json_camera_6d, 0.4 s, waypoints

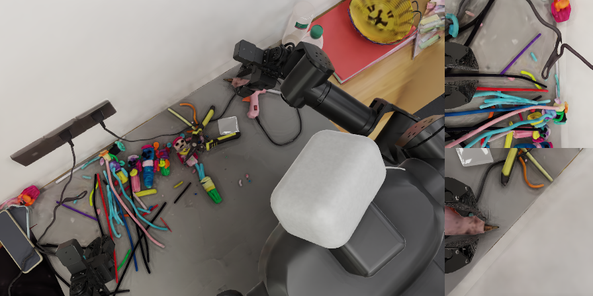R 46 -193 1333, -50 8 86, 19 -96 20, 41. L -330 251 1239, -12 -40 91, 92 -38 -5, 13. Camera 1285, 0 -20 -98
{"right": {"position": [0.046, -0.193, 1.333], "rotation": [-0.845, -0.269, -0.463, 0.194, -0.959, 0.205], "gripper": 0.041}, "left": {"position": [-0.330, 0.251, 1.239], "rotation": [-0.365, -0.834, -0.415, 0.924, -0.380, -0.050], "gripper": 0.013}}

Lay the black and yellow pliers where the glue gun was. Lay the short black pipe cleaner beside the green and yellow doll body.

{"right": {"position": [0.049, -0.194, 1.330], "rotation": [-0.849, -0.267, -0.456, 0.194, -0.960, 0.202], "gripper": 0.042}, "left": {"position": [-0.331, 0.251, 1.234], "rotation": [-0.366, -0.833, -0.414, 0.923, -0.380, -0.050], "gripper": 0.014}}
